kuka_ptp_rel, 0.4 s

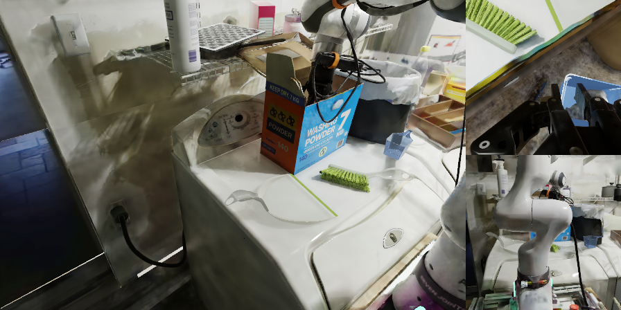R joints -9 13 -14 -106 18 95 2, 495 -129 156, -25 39 -89, 53 82 21, 20. Camera 9 529 559, 66 -47 -58, -58 -81 0

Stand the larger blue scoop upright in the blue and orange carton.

PTP_REL {A1 0.18, A2 -0.04, A3 -0.15, A4 -0.03, A5 -0.03, A6 0.00, A7 0.11}
GRIP(20.0)
